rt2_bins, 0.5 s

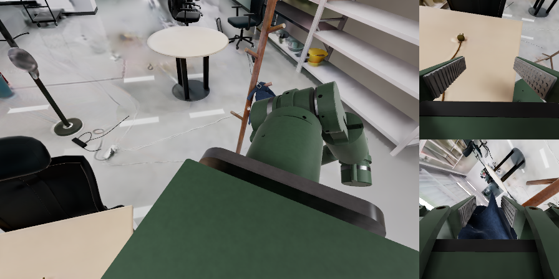R 124 -986 994, 68 -73 -1, 49 46 -74, 50. L 393 101 881, 61 -40 -69, -56 -83 -2, 85. Base. Head -65 47. Camera 75 -57 1684, 29 -63 -72, -90 -43 2

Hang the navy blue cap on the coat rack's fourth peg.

0 124 131 127 128 127 128 101 128 128 128 128 128 128 0 128 128 128 128 128
